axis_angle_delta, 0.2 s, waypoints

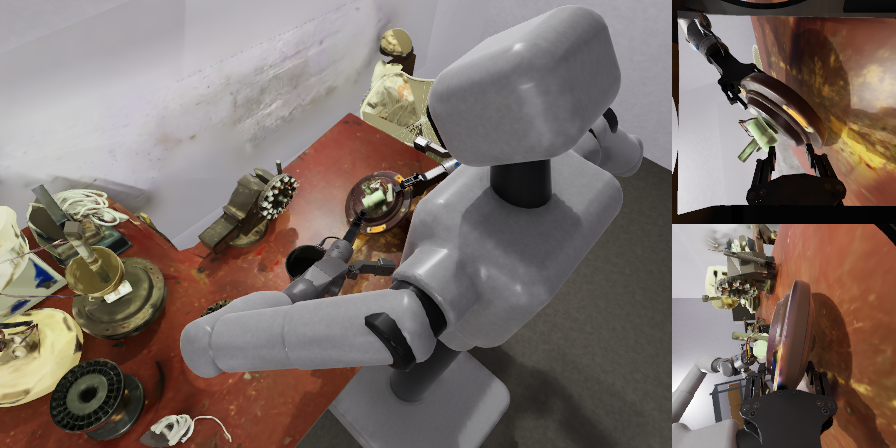R 307 -218 84, 38 87 -31, -5 -31 -95, 61. L 326 -80 79, 36 -86 -36, 3 39 -92, 46. Camera -69 397 975, 40 -39 -83, -71 -71 -1

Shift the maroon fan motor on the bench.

right position: -0.1 -0.3 -0.6; rotation: -0.95 0.25 -0.18 1.0; gripper: 4.5
left position: -0.1 0.0 0.0; rotation: -0.03 0.38 -0.92 2.2; gripper: 7.2
